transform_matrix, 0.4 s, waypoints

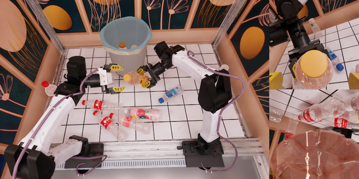R 316 0 186, -26 79 -55, -87 -44 -23, 56. L 250 86 311, 19 -96 -21, -90 -8 -42, 71. Camera -107 26 855, 49 1 -87, -2 -100 -2
right matrix: 0.423 -0.869 -0.258 0.316 -0.422 -0.441 0.792 0.000 -0.802 -0.226 -0.553 0.186; gripper: 0.056
left matrix: -0.387 -0.902 0.188 0.250 -0.270 -0.084 -0.959 0.086 0.882 -0.422 -0.211 0.311; gripper: 0.071

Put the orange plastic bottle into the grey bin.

right gripper: 0.045
left matrix: -0.376 -0.909 0.180 0.252 -0.267 -0.080 -0.960 0.057 0.887 -0.409 -0.213 0.312; gripper: 0.072
